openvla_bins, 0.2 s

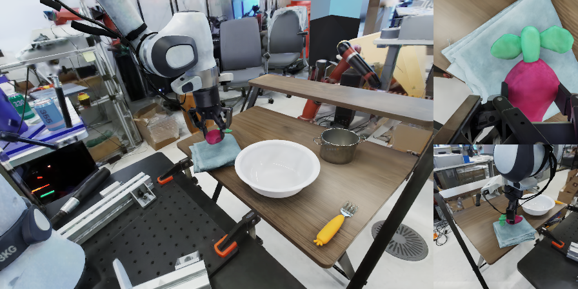R -9 -30 687, 17 82 55, 94 4 -35, 53. Camera 420, -15 -83 -53

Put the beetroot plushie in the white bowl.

128 128 129 128 128 129 40
